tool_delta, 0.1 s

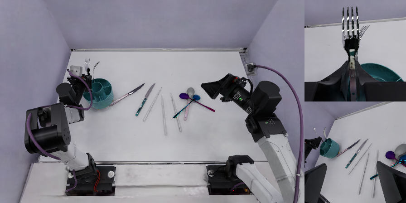R 232 569 397, -53 16 83, 73 60 34, 90. L -315 706 545, 14 4 99, 99 -3 -14, 12. Camera 857, 0 87 50, 100 0 0

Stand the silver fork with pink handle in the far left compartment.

R500500500500500500500 L489503500500498500488
